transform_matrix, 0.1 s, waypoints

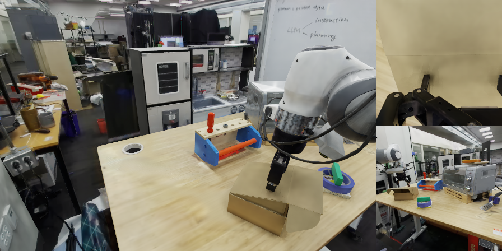R 487 217 105, 4 2 -100, -41 91 0, 84. Camera 266 634 475, 76 -47 -44, -52 -85 0
matrix: -0.910 -0.413 0.045 0.487 -0.412 0.911 0.023 0.217 -0.050 0.002 -0.999 0.105; gripper: 0.084

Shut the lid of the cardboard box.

matrix: -0.909 -0.411 0.068 0.480 -0.410 0.912 0.029 0.212 -0.074 -0.001 -0.997 0.092
